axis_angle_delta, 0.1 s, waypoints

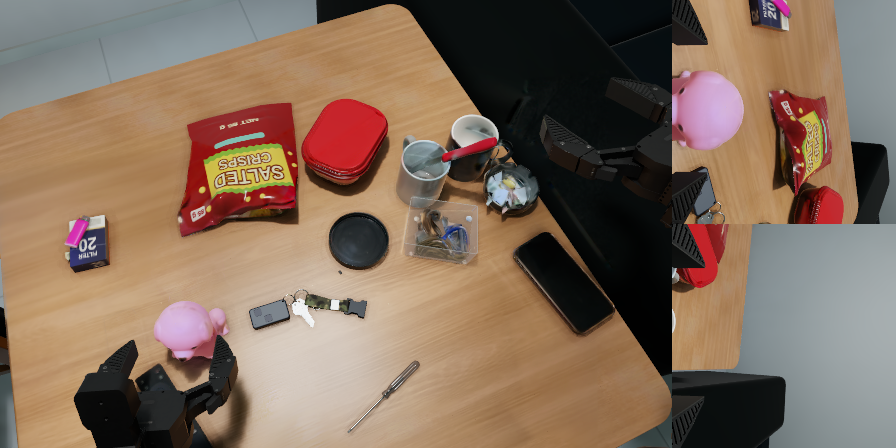R 483 -343 263, 93 25 -27, 26 -97 0, 108. L 375 218 93, 80 -19 -57, -23 -97 0, 108. Camera 163 61 777, 41 -12 -90, -29 -96 0

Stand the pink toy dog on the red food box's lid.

left position: 2.0 -0.5 -1.5; rotation: -0.53 -0.79 0.33 0.8
